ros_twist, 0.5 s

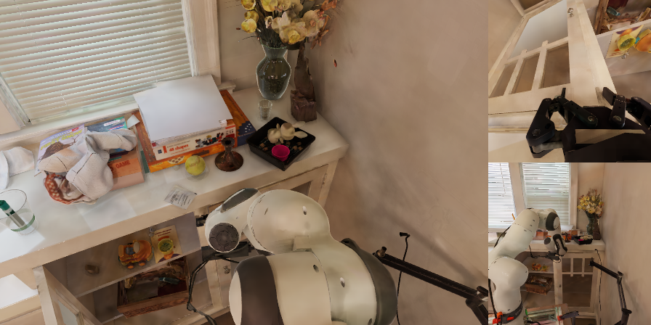R 673 -299 -140, 59 -32 -74, 50 87 3, 86. Camera 150 3 749, 54 -43 -72, -62 -79 0

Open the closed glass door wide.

twist: {linear: {x: 0.000, y: 0.001, z: -0.003}, angular: {x: 0.00, y: 0.00, z: -0.02}}
gripper: {position: 0.086}
